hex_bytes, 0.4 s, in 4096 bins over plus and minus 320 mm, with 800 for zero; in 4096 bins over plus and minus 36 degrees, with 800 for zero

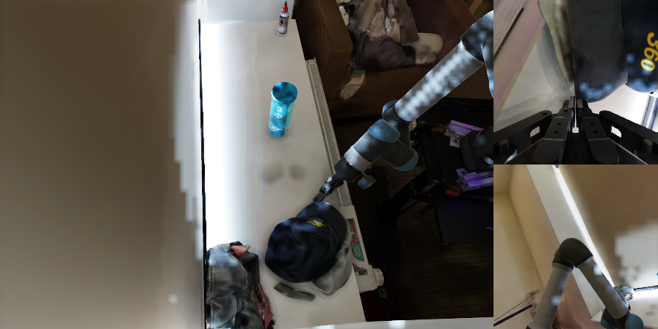R 233 951 367, -56 70 -44, -56 -71 -43, 2. Camera 975, 0 89 46, 100 0 0

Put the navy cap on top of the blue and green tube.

8927F77F3800800800FBD
